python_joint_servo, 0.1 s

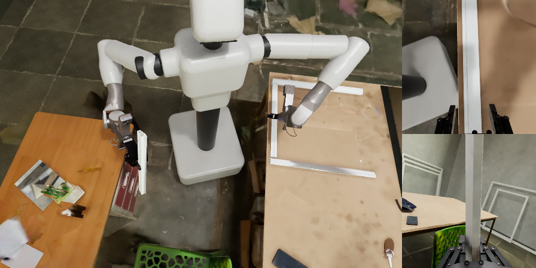R joints -66 35 33 -122 32 -41 16, 315 -338 263, 91 37 21, 30 -91 28, 18. L joints -105 71 139 -122 15 -62 -73, 135 321 52, -45 15 -88, 35 94 -1, 53. Camera 616 -180 1151, -39 9 -92, 22 98 0
right.servo_j([-1.155, 0.610, 0.582, -2.122, 0.560, -0.724, 0.276])
right.gripper.move(0.018)
left.servo_j([-1.840, 1.239, 2.428, -2.137, 0.264, -1.087, -1.268])
left.gripper.move(0.053)

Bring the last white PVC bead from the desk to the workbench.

right.servo_j([-1.077, 0.664, 0.377, -2.225, 0.761, -0.663, 0.088])
right.gripper.move(0.000)
left.gripper.move(0.054)
